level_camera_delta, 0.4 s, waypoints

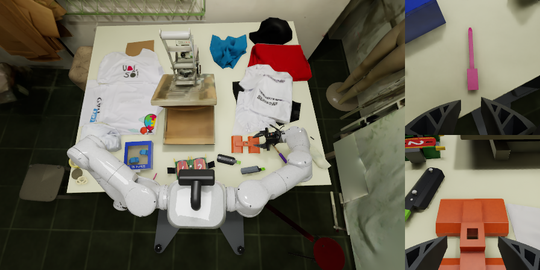R 325 1248 372, -81 59 2, 3 0 100, 47. L -365 1268 88, 13 95 27, 91 0 -42, 29. Camera 1343, -1 95 32, 100 1 0

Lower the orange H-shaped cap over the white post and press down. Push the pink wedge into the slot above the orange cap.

R462559501500500500501 L514562521501495500501
